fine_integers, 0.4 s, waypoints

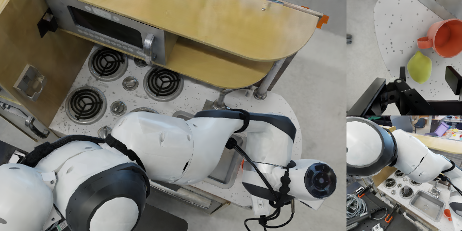R 566 -437 62, 16 12 -98, 81 55 20, 59. Camera 286 -261 1081, 31 14 -94, 42 -91 0
56577,-43682,6222,14326,26872,2715,5922

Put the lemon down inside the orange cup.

57280,-44186,3153,13788,27269,2396,5938
